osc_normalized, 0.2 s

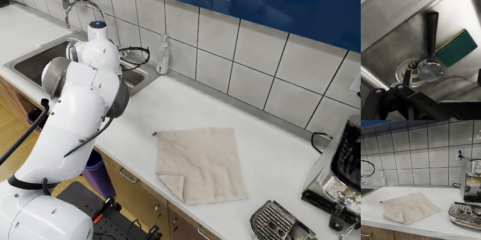R 618 516 71, 4 24 -97, -81 58 11, 88. Camera 2 -362 832, 58 39 -72, 56 -83 0

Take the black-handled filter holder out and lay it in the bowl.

[-0.002, -0.002, 0.003, 0.000, 0.000, 0.000, -1.00]
